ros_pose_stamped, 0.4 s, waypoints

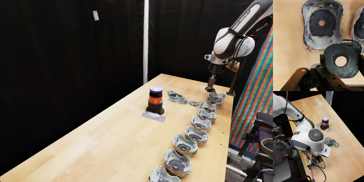R 463 -221 73, 1 -1 -100, -6 100 -1, 53. Camera 338 646 442, 57 -68 -46, -77 -64 0
pose: {position: {x: 0.4631, y: -0.2209, z: 0.0725}, orientation: {x: -0.028, y: 1.000, z: -0.003, w: 0.006}}
gripper: {position: 0.0530}

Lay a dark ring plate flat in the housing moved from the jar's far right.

pose: {position: {x: 0.4217, y: -0.2514, z: 0.0519}, orientation: {x: -0.019, y: 1.000, z: -0.002, w: 0.000}}
gripper: {position: 0.0398}
